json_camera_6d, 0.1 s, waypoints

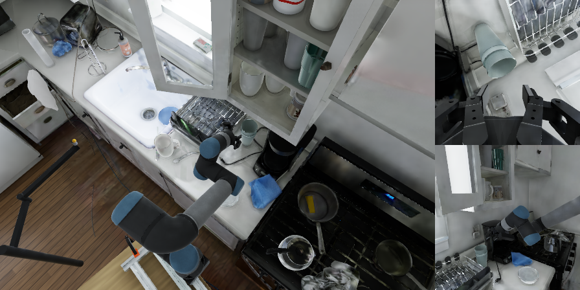R 90 -64 1344, 44 -28 86, -50 -86 -2, 46. Camera 1457, 0 -46 -89
{"arm": {"position": [0.090, -0.064, 1.344], "rotation": [-0.746, 0.421, 0.516, -0.503, -0.864, -0.022], "gripper": 0.046}}

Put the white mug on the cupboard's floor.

{"arm": {"position": [0.075, -0.065, 1.301], "rotation": [-0.871, 0.302, 0.387, -0.361, -0.929, -0.088], "gripper": 0.046}}
